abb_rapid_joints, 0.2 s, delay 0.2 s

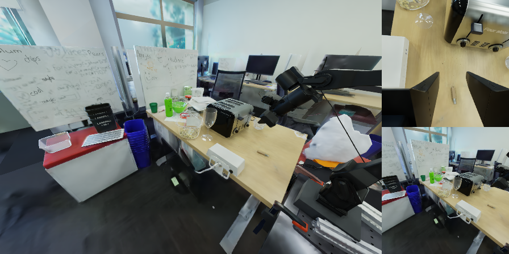R joints -8 72 60 -45 0 -17, 318 -47 223, 54 -8 -84, 10 -98 16, 36. Camera 140 520 476, 67 -52 -53, -60 -80 2
MoveAbsJ [-8.4,72.1,60.0,-44.8,-0.1,-16.9], vmax, fine, tool0;
g_MoveTo 35.8;

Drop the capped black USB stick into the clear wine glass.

MoveAbsJ [-17.1,81.5,50.4,-40.8,0.2,-31.0], vmax, fine, tool0;
g_MoveTo 36.4;
